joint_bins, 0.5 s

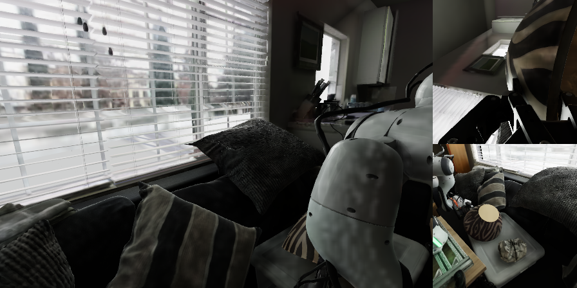R joints 50 80 6 -84 -50 54 81, 330 142 326, 9 -93 35, 3 -35 -94, 34. Camera 212 701 732, 67 -71 -21, -73 -68 -3

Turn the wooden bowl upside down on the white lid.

130 136 133 145 131 147 127 170
